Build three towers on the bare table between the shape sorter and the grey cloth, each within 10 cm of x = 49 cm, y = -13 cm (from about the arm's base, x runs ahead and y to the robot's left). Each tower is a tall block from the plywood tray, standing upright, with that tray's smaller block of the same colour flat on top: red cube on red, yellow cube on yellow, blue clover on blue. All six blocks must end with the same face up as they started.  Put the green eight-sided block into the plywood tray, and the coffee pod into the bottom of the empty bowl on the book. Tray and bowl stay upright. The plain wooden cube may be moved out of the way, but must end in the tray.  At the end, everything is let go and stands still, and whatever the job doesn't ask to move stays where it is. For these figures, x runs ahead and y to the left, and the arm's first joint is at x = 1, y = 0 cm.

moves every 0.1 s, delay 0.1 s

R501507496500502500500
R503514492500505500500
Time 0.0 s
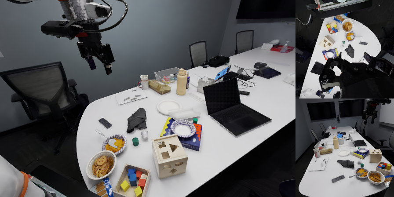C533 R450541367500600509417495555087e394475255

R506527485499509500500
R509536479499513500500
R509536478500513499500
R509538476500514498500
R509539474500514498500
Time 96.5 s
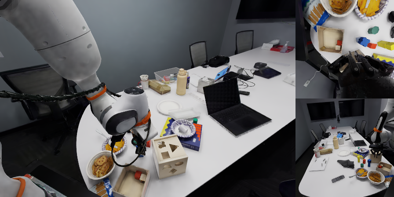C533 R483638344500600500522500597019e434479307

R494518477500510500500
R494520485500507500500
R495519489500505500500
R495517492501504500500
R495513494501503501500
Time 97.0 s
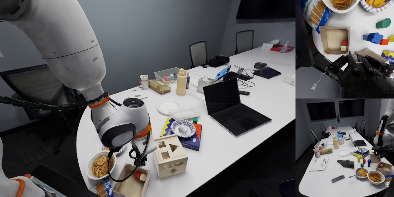C533 R483645336501600499532501595019e438481309

R495510497
R496509498
R497508500
R498509501
R499508502
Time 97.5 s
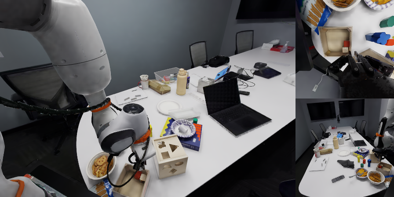C533 R482649335500600499534501594019e442484310

R499505502
R499502502
hold
hold
R499499501
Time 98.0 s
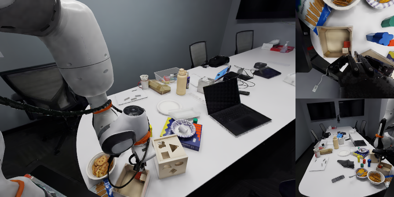C533 R482651335500600499534501594019e444485312

hold
hold
hold
hold
hold
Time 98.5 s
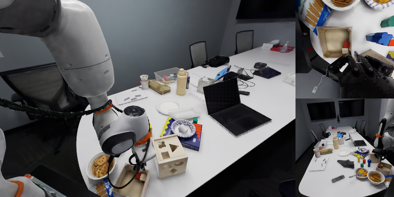C533 R482651335499600500534500594020e445485311

hold
R500505501
R500511501500499499500
R500518502
R501522501500498500500
R501522502
R504521502
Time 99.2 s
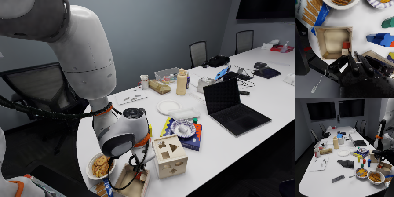C533 R481654336500600500533499594019e447487313

R505518503
R505514503
R503510502
R502507502
R501505501
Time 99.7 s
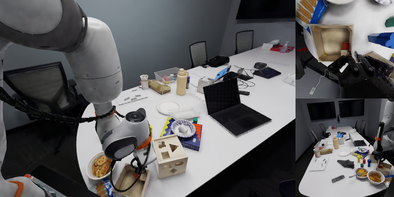C533 R482658336500600500532500595020e450491315

R501504501
R501503501
R501503501
R501506500
R501508500
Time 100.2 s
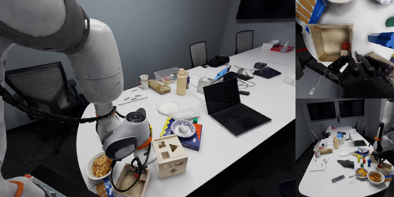C533 R482659336500600500532500595020e451492315

R500509500
R500510500
R500507500
R500504500
hold
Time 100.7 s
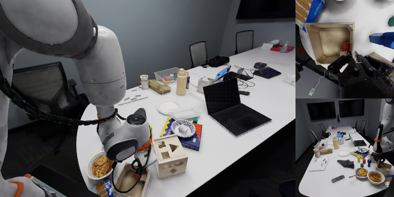C533 R482662337500600500532500595020e453494317

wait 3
R497501495
R494502492
R493503489500500500532
R491502487499500500532
R491501487499499500528
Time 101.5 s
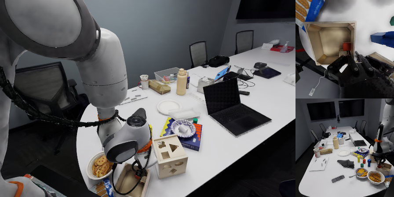C533 R482663335500600500533500594028e454495317

R491499488500499500520
R494498490500499500510
R495498491
R495489494
R495479497
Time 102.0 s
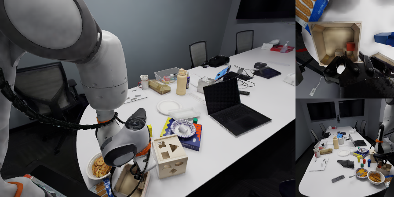C533 R481663332500600500533500595052e455495316

R494463498500498500500
R493449498
R490452497499489501492
R487459495498481501492
R485471493498475501495
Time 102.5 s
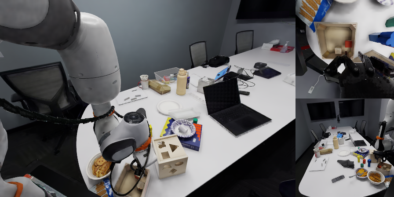C533 R483654334501600502527498596046e449489312

R483481492498473502500
R484487492498472502500
R486490492498472502500
R487491493498472501500
R488491494498472501500
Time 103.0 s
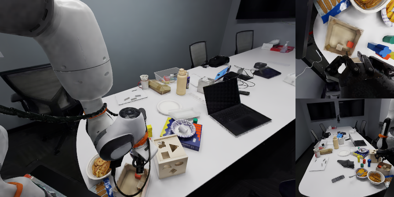C533 R480650333501600502493498600043e445484308

R488490494498472501500
R489490494498472501500
R489490493498472501500
R489491493498472501500
R489491493498471501500
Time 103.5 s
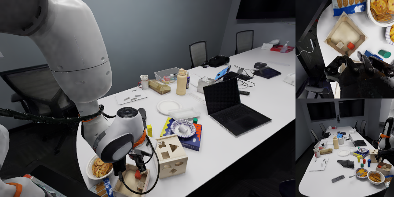C533 R478649334501600502459499591043e445484306

R489491493498471500500
R490492493498471500500
R491493493498472500500
R492494493498472500500
R493495492498472500500
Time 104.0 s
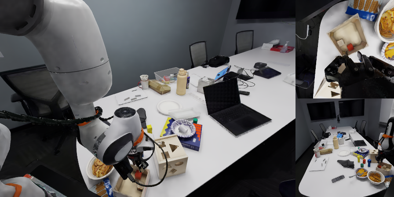C533 R475649334500600502429499570043e445484305

R494498492498472500500
R494500492498472500500
R495503493498475500500
R497505493498479500500
R498505494499486500500
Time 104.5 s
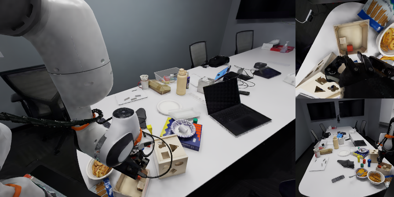C533 R474650333500600501409499542043e446484304

R500503496499492500500
R501502498499496499500
R502501499
R502500499
hold
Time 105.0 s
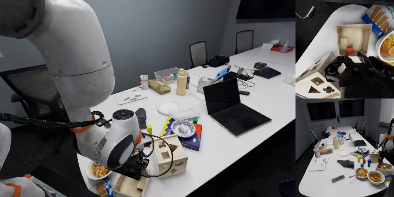C533 R473651332500600500406500534043e447484304

hold
hold
hold
hold
hold
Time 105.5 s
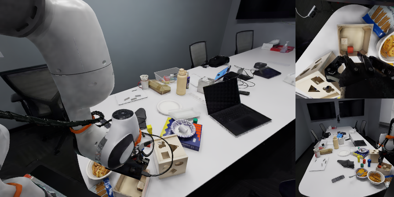C533 R473650332500600500405501532043e446484305

hold
R501505500
R502510500
R501518500
R500523501
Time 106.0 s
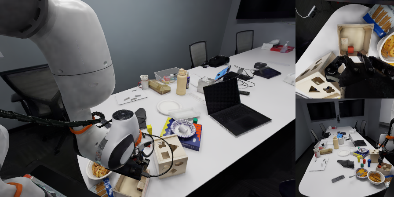C533 R474651332501600500406501533043e447485306

R500522501
R500520501
R501517500
R501512500
R501507500
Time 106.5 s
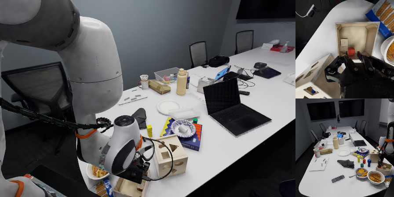C533 R474658332500600500406500533043e451491313

R501504500
hold
hold
R500503500
R500506501
R500508501
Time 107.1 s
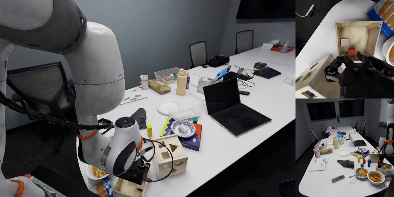C533 R474659332501600500406501533043e452492315

R500510500
R500511500
R500509499
R500506500
R501504500
